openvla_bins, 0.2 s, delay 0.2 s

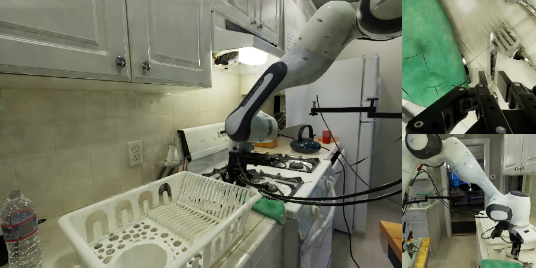R 123 231 756, -13 98 11, -97 -10 -23, 21. Camera 385, -3 -99 -15

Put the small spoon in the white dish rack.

128 128 128 128 128 128 60
